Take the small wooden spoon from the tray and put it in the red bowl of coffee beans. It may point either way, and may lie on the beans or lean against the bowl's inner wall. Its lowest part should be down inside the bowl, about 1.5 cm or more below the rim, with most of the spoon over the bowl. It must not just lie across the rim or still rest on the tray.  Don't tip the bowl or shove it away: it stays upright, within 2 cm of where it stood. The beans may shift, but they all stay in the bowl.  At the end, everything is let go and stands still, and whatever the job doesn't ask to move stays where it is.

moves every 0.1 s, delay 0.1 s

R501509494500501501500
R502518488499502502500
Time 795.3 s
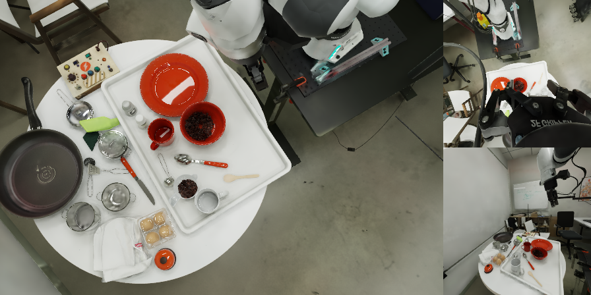C577 R518666333523596517534509406088e591597401

R503530479498503503491
R504539474498504504491
R506540473498505503494
R506541473497505503494
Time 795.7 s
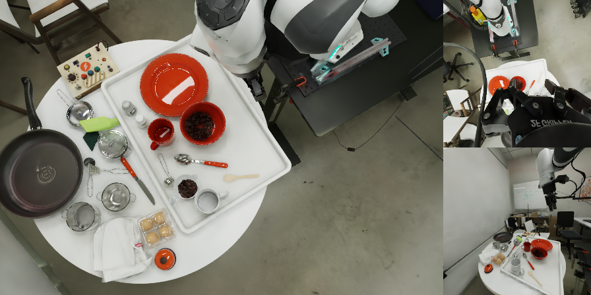C577 R518674327521596517533509406078e590597400

R506541473497506504494
R506542472496506504494
R506533478497505503500
R506534478497505503494
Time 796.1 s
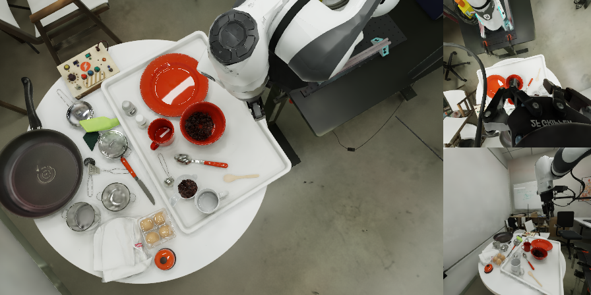C577 R519686320518597514530509405072e588597397

R506535477496506503494
R506539475496506503500
R506533480497505503500
R506535479497506503494
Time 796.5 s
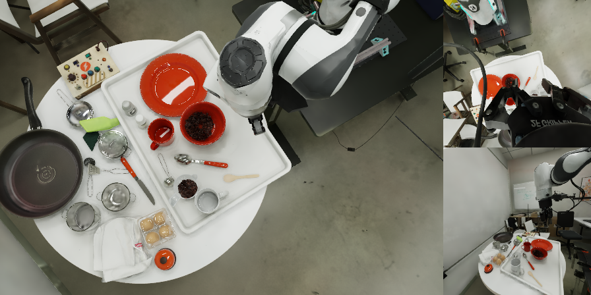C577 R520696314515598512527507404066e585598395

R504536478497506503494
R504541477497506504495
R504534482497505503500
R503536482498505504494
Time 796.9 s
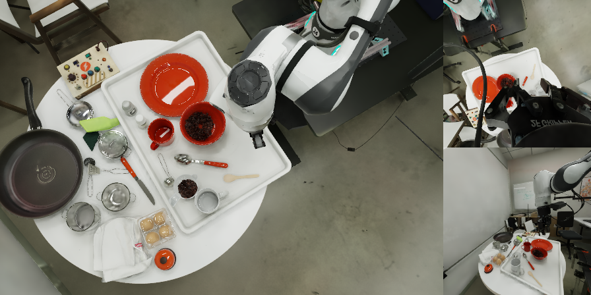C577 R522707307513599509523505403060e582598392

R502537482498505504494
R501541481498505505494
R501535485499504505500
R500537485499504505493
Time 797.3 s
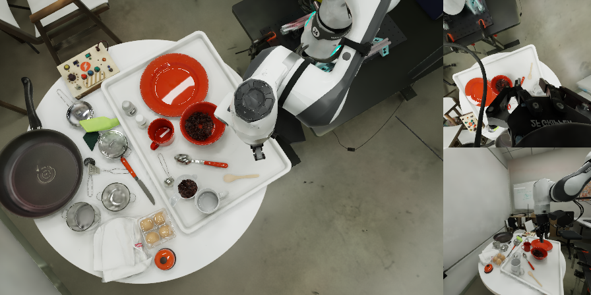C577 R523717302511599506519504402054e577600388

R500539485498504505493
R500543483498504505500
R500536487499504505500
R501538487499504505494
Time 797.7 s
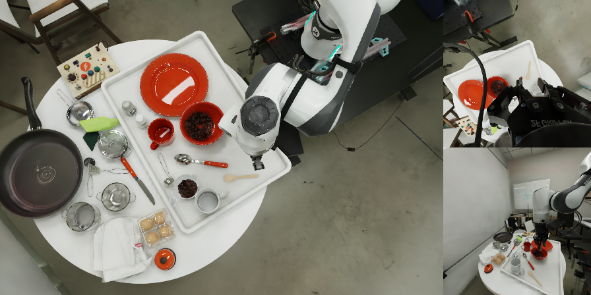C577 R523729297508600504516503401047e572602383

R500539487498504505494
R501543486497504505500
R500536489498504504500
R500539491498503503494
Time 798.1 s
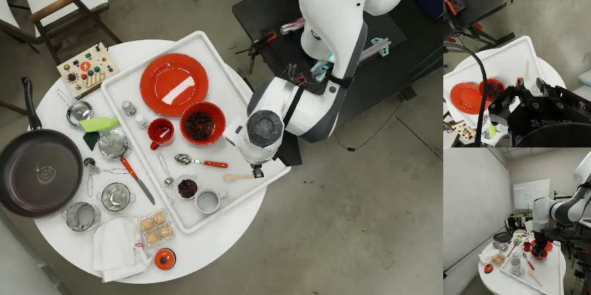C577 R524740293504600502513502401040e566605377

R498541491499503503494
R497545491499503504495
R497538492499503503500
R497539492499502502500
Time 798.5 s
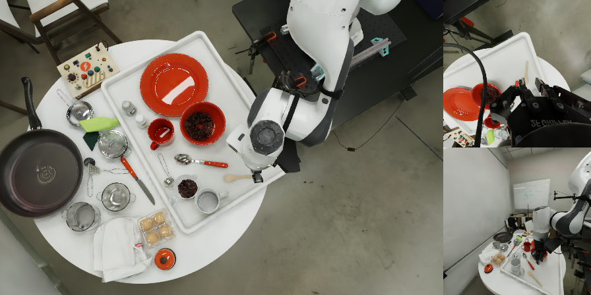C577 R525752292502600501511501401034e561610372

R495541491
R494545491
R494538492
R495540492
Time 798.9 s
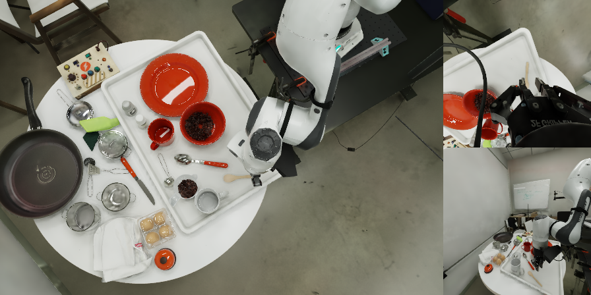C577 R525764290502600501510501400034e556616365

R494539493
R494537493
R495527494
R495523495
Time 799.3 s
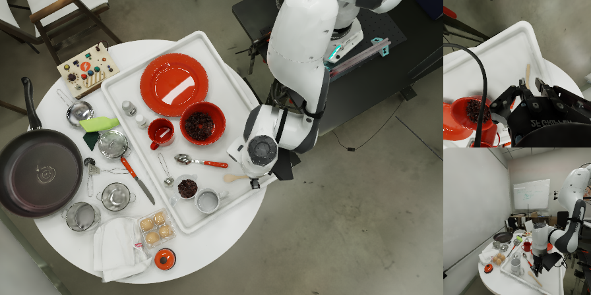C577 R525775290502600501510501400034e552622359

R494519495
R494518496
R494516497
R495512497
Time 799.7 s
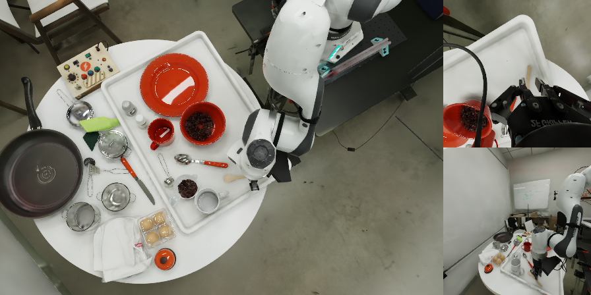C577 R525781289502600501510501400034e550627356

R495510497
R495509497
R495510497
R495509498
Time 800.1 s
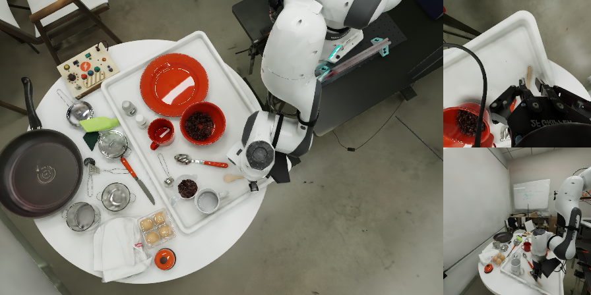C577 R525784289502600501510501400034e549629355

R495509498
R495508498
R495506498
R495503498
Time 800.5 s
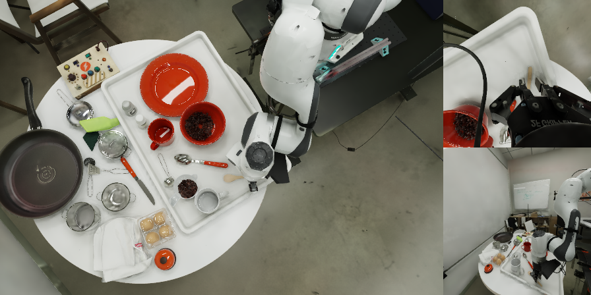C577 R525786289502600501510501400034e548630353

R495502498
R495501498
R497500499
R498500499
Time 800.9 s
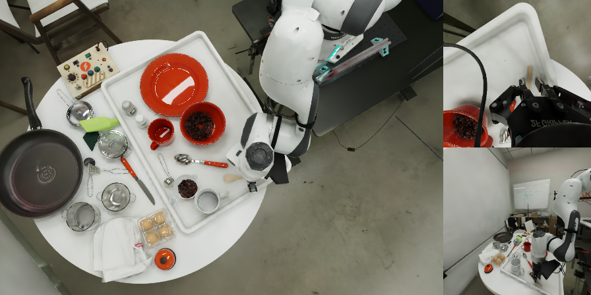C577 R524787289501600500509500400034e548631353

hold
hold
hold
hold
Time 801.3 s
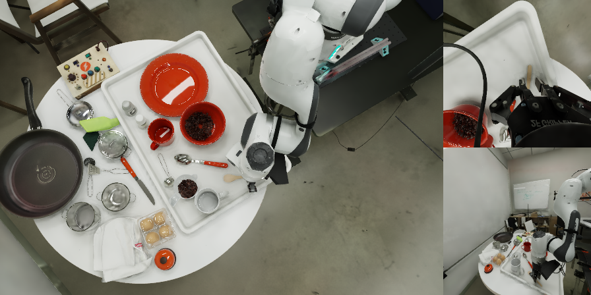C577 R524787288501600500509500400034e549631353

R501502500
R501504500
R501505500500501500491
R501506500500501500491
R501506499500500500493
R500505499
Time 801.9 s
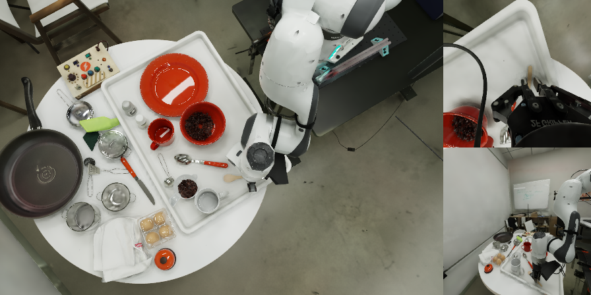C577 R524788289501600500508500400025e548632352

R500505499
R499505499
R499505498
R499505498
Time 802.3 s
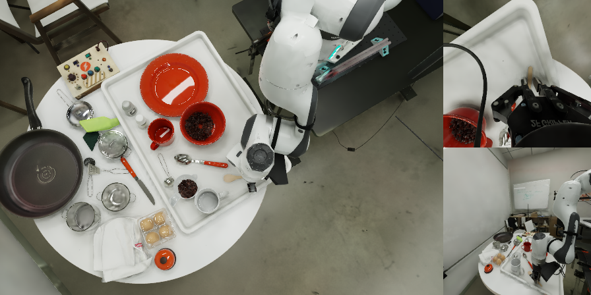C577 R524790288501600500509500400024e548633351

R500506498
R500507499
R500500500
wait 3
R500500500500500500476
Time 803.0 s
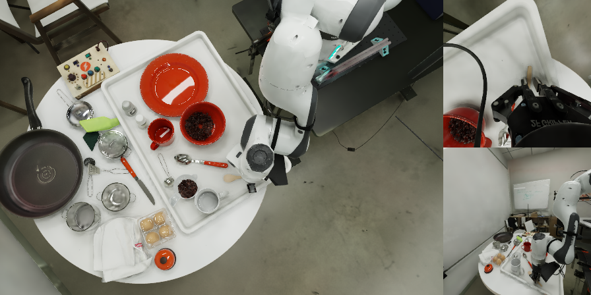C577 R524790288500600500509500400024e548633351

R500500500500500500476
R500500500500500500480
R500500501500500500489
R500500501500500500490
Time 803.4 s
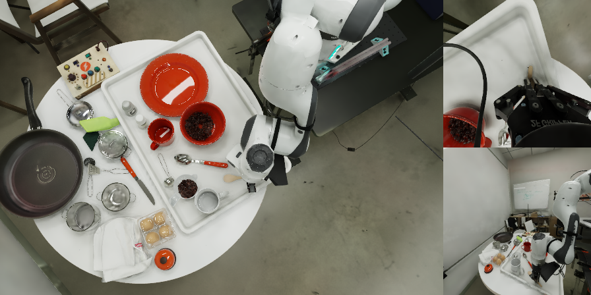C577 R524790288500600500509500400010e548633351

R500500501500500500490
R500500501500500500490
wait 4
R500496501
R500491502
R500481503
R499471504
R499459508
R500450513
R502448517
R503449519502499498490
